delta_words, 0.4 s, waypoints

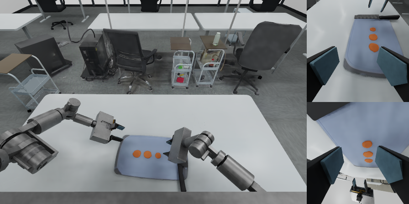R 76 731 351, -43 86 27, -30 14 -94, 55. L -183 712 429, 78 63 1, 2 -1 -100, 66. Base. Camera 821, 0 73 69, 100 0 0

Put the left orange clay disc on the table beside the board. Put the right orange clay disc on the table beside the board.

R left 14 down 6 near 2 tipnear 2 cw 1 tipleft 2 close 2 L right 7 down 5 away 1 cw 4 close 1 B500500500
